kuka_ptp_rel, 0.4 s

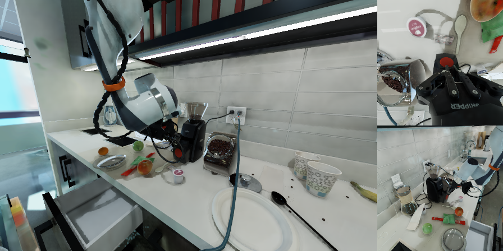R joints -42 15 23 -138 -80 182 64, 556 -67 125, 49 -4 -87, 8 100 0, 15. Camera 91 -410 355, 85 48 -21, 50 -86 4

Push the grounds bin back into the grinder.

PTP_REL {A1 -0.33, A2 1.64, A3 1.08, A4 1.79, A5 3.73, A6 -1.16, A7 -3.95}
GRIP(15.0)
